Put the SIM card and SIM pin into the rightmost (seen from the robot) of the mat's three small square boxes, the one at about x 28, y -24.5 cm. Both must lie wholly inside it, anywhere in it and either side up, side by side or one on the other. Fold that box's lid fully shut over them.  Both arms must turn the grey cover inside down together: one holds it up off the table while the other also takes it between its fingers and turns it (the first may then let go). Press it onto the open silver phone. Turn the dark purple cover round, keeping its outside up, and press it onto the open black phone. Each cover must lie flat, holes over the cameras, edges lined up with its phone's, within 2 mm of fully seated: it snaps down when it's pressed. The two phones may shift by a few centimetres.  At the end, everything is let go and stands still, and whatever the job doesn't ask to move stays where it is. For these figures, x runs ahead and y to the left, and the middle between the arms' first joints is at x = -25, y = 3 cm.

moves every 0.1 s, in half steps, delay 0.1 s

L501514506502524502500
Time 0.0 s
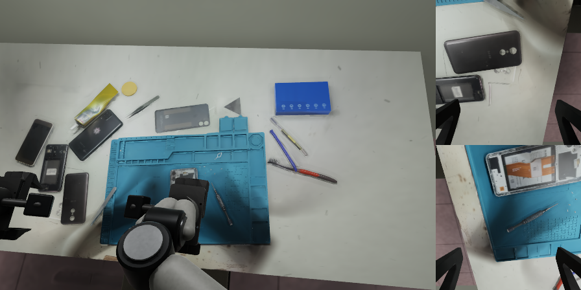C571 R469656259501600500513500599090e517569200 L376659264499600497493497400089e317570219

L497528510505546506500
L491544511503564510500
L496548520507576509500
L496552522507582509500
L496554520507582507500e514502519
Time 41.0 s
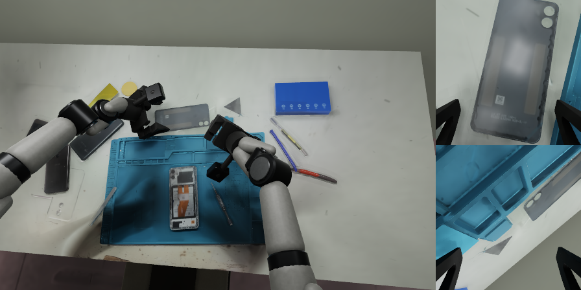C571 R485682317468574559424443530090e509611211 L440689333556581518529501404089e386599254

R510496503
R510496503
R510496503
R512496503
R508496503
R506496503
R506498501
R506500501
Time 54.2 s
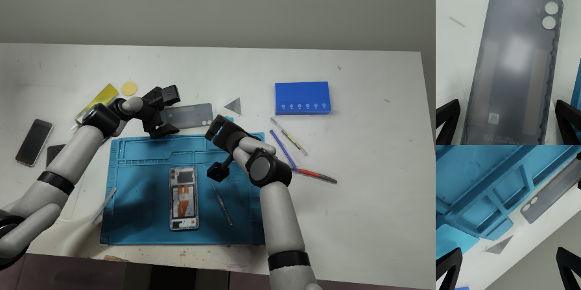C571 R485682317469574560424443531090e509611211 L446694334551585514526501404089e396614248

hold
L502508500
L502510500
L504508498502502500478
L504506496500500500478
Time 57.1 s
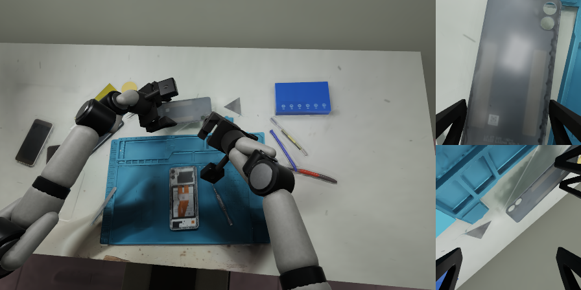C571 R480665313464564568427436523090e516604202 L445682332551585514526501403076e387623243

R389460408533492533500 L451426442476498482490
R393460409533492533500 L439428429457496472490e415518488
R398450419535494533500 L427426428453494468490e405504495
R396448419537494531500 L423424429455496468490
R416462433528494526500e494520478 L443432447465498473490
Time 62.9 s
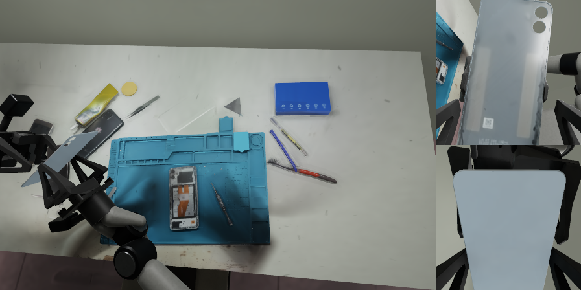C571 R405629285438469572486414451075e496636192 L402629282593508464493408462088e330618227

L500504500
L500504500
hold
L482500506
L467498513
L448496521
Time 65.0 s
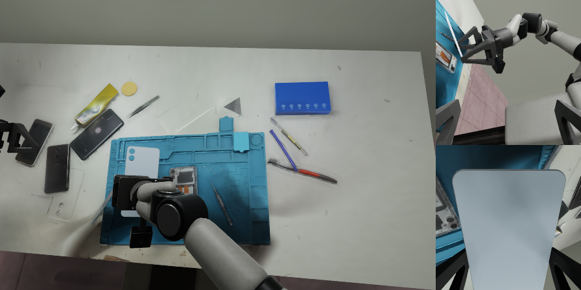C571 R437666277461587529408460497075e516593207 L386628289593509464493408462088e322592231

R542546494465486449500 Le502480504
R540548494465488449500 Le502478504
R529550489475490468500 L496498504
R517548492489494487500 L498496502
R513544491
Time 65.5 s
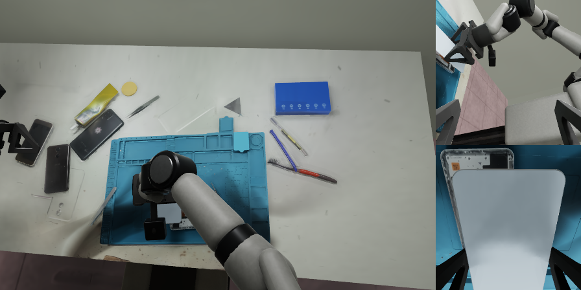C571 R449680275499600501400499494075e507595221 L387628289593509464493408462088e323589231

R513548487
R503534484
R501524488
R497512492
R497508494 Le502488502
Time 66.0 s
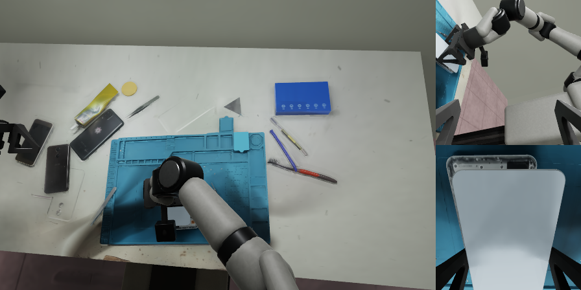C571 R452687273500600500400500494075e506598220 L387628289593508463493408462088e323589232

R495504494 Le502490502
R495504494
R496502496
L502504498
hold
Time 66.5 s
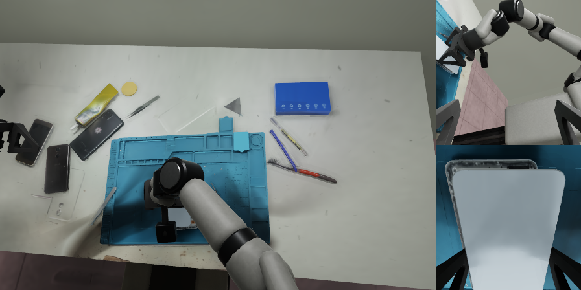C571 R452687273499600500400499494075e506598220 L386628289593508464493408461088e323588232

hold
hold
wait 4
R508500497
R518500496500498502500
R522506496
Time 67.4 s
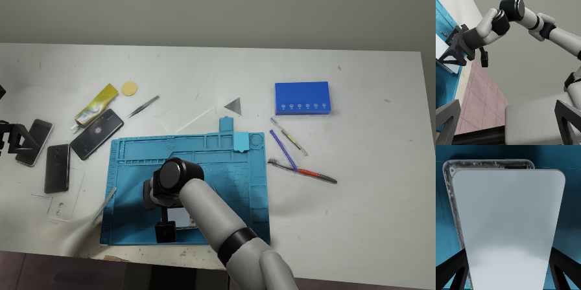C571 R452687273498600500400498493075e506598220 L386628289593509464494408462088e323588232

R526512496
R516518495
R510518497
R510516499
R512514499
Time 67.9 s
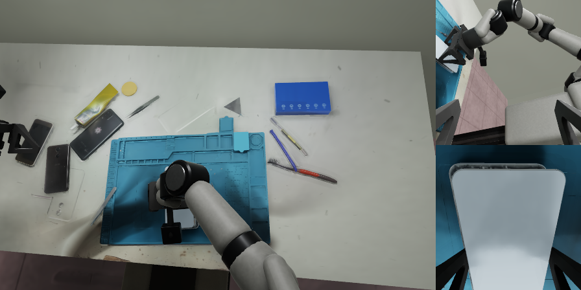C571 R454690272497600500400497493075e507599219 L386628289593509464494408462088e323588232

R510510497
R506504499
R506502499500500500514
R506502499500500500509
R506502499500500500505
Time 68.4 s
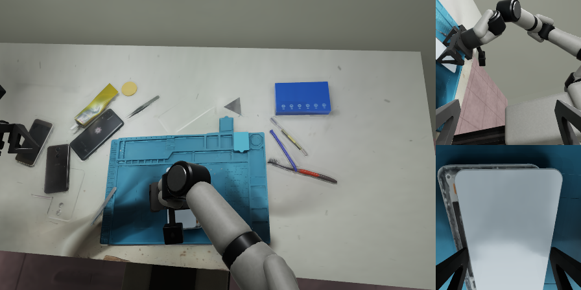C571 R454691272497600500400497492085e507600219 L386628289593509464494408462088e323588232

R504502500
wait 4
R502492500
R502482500
R502478502
R498476502
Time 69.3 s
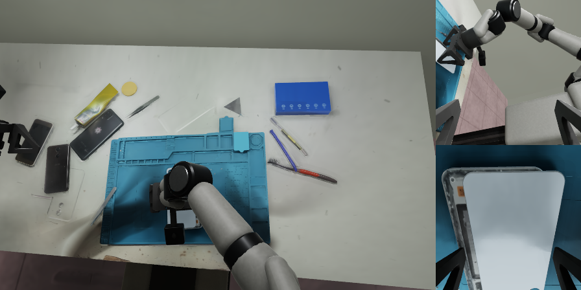C571 R455690271497600499400497493084e507599218 L386628289593509464494408462088e323588232

R496480502
R500486502
R502490502
R502492502
R500492504502500496472
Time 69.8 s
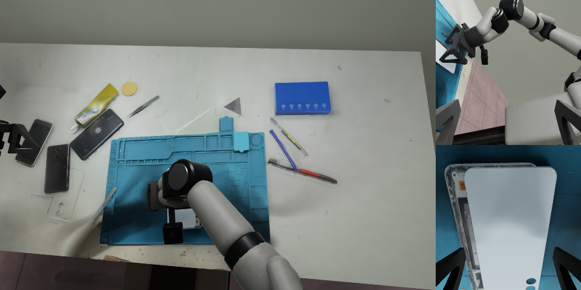C571 R455688272496600500400496493084e508598218 L386628289593509464494408462088e323588232

R499492506502500496472
R497492508502500496485
R497494510
R497500510
R497504510500500496500
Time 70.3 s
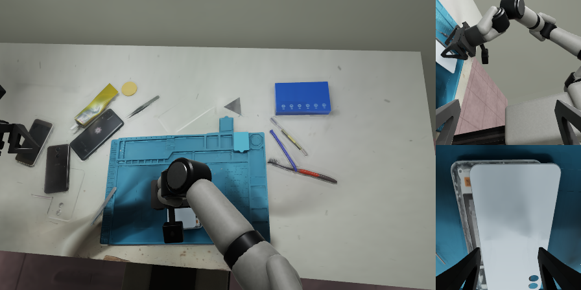C571 R455687273498600500400498493055e507598219 L386628289593509464494408462088e323588232

R499512508
R499516506
R498518502
R500520498
R496518496
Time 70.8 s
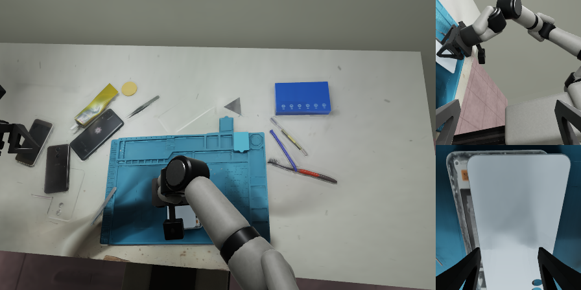C571 R456690274501600500400501493055e506599220 L386628289593509464494408462088e323588232

R494514501
R496510502
R498508500
R498508496
R498508496
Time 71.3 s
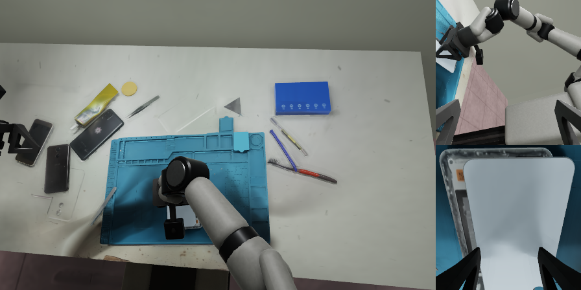C571 R455692275500600500400501493055e506600220 L386628289593509464494408462088e323588232

R498508496
R498506496
R500506496
R498506496
R500506496
R500506496
R498506496
R498506496
R498490496
R500472498
R500444500500500500535
R505420508504498498535
R507412511504500498521
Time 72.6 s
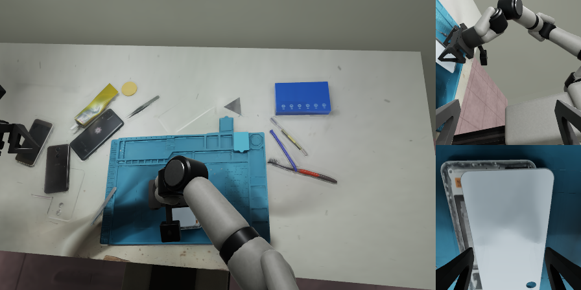C571 R454684273499600499400499493086e507597220 L386628289593509464494408462088e323588232

R509414509
R508438503
R506456503
R504478500
R502488500
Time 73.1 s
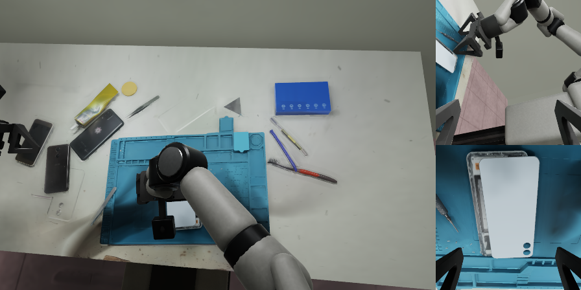C571 R454672275499600500400499494089e509588219 L386628289593509464494408462088e323588232

R502492500
R502492500
R502494500
R502496500
hold
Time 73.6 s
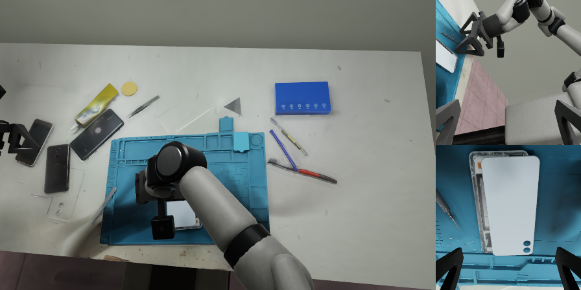C571 R455671275499600500400499493089e509588219 L386628289593509464494408462088e323588232

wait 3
R498524496500498500495
R495546494500496500495
R493572489
R485582487498496502500
R489566493
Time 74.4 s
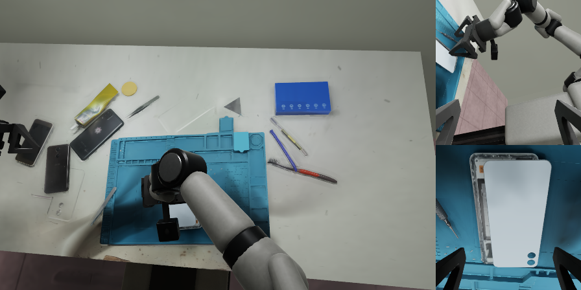C571 R456681273502600501401502490084e508592219 L386628289593509464494408462088e323588232

R490546497
R492528499
R492522499
R494512503
R494508503
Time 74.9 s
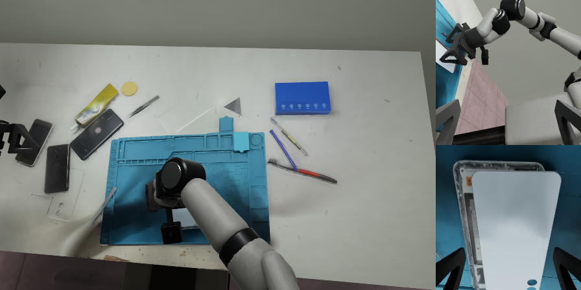C571 R455687272502600500401502489084e507598220 L386628289593509464494408462088e323588232

R494506503
R496506502
R496506502
R496506502
R496504500
hold
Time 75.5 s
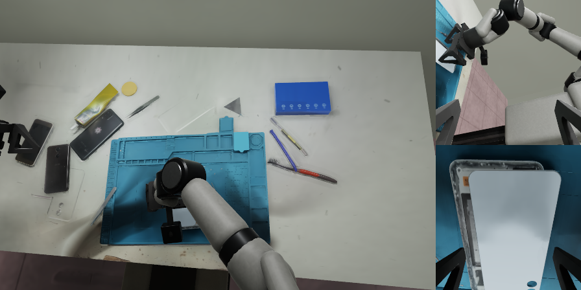C571 R454688272501600500401501489084e506599220 L386628289593509464494408462088e323588232

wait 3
R498502500
R496508500
R496514500
R496514498500502500500
R498512498
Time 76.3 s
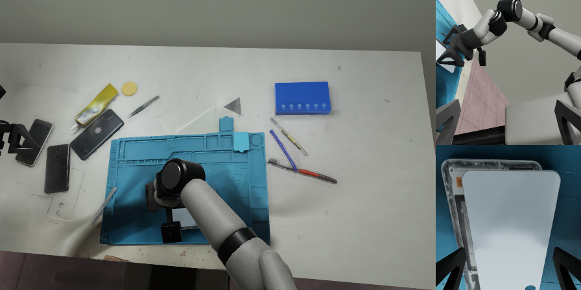C571 R454690272501600500400501490084e506600220 L386628289593509464494408462088e323588232

R500510500
R500510500
R500510500
R498508500
R500508498
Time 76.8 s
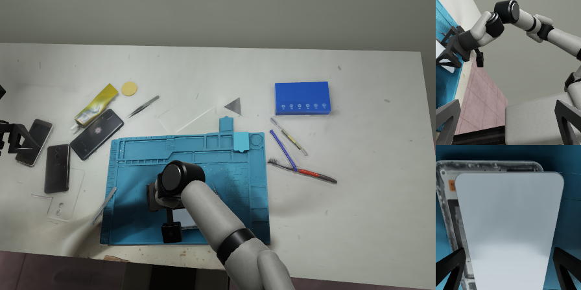C571 R454692273501600500400501490084e505601220 L386628289593509464494408462088e323588232

R502508496
R502508496
R502506496
R501506494
R502506496
R502504496
R502504496
R502502496
R500500500
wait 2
